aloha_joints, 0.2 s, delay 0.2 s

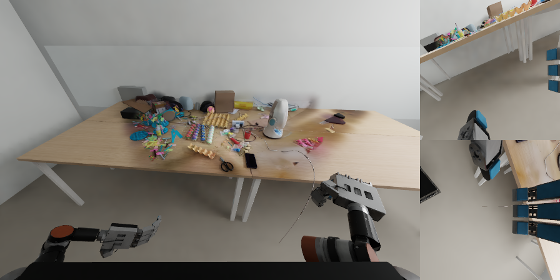R joints 93 -113 59 113 -88 -68 -137, 423 -464 211, 0 -1 -100, -33 94 0, 42, tips -99 -62 138, -103 -117 138, -78 -135 135, -51 -150 132. L joints -80 -76 -121 74 -68 -101 8, 457 433 -93, 88 28 -38, 28 -96 -5, 144, tips -104 36 147, -157 205 127, -127 221 126, -94 234 127. Torso joints 504. Base. Camera 123 1 729, 81 0 -58, 0 -100 0
[-1.393, -1.327, -2.117, 1.289, -1.186, -1.755, 0.140, 1.00, -0.104, 0.036, 0.147, -0.157, 0.205, 0.127, -0.127, 0.221, 0.126, -0.094, 0.234, 0.127, 1.615, -1.966, 1.021, 1.977, -1.530, -1.194, -2.382, 0.30, -0.099, -0.062, 0.138, -0.103, -0.117, 0.138, -0.078, -0.135, 0.135, -0.051, -0.150, 0.132, 0.504, 0.000, 0.000, 0.000]

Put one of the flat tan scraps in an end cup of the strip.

[-1.393, -1.327, -2.117, 1.290, -1.186, -1.756, 0.140, 1.00, -0.104, 0.036, 0.147, -0.157, 0.205, 0.127, -0.127, 0.221, 0.126, -0.095, 0.235, 0.127, 1.616, -1.966, 1.021, 1.977, -1.530, -1.194, -2.382, 0.30, -0.099, -0.063, 0.138, -0.103, -0.116, 0.138, -0.078, -0.135, 0.135, -0.051, -0.150, 0.132, 0.504, 0.020, -0.002, 0.035]
